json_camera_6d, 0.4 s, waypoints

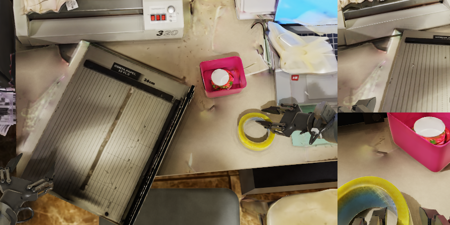R 271 11 1285, -63 -10 77, 49 -82 30, 40. L -331 119 1118, 21 -61 76, 97 25 -6, 89. Camera 1287, 0 -26 -96
{"right": {"position": [0.271, 0.011, 1.285], "rotation": [-0.600, -0.567, -0.564, 0.494, -0.817, 0.297], "gripper": 0.040}, "left": {"position": [-0.331, 0.119, 1.118], "rotation": [0.153, -0.750, -0.644, 0.965, 0.252, -0.065], "gripper": 0.089}}

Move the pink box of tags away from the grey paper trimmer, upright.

{"right": {"position": [0.301, 0.015, 1.236], "rotation": [-0.589, -0.585, -0.557, 0.510, -0.804, 0.304], "gripper": 0.041}, "left": {"position": [-0.331, 0.119, 1.118], "rotation": [0.153, -0.750, -0.644, 0.965, 0.252, -0.065], "gripper": 0.089}}
